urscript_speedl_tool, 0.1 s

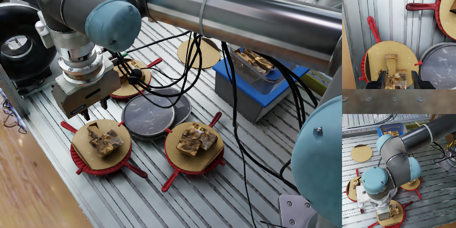R -178 601 440, 1 100 0, 76 0 65, 42. Camera 729, 2 81 59, 100 -2 0

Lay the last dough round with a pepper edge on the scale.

speedl(in_tool([0.232, 0.552, 0.072, 0.00, 0.00, 0.00]), a=5)
rq_move(151)
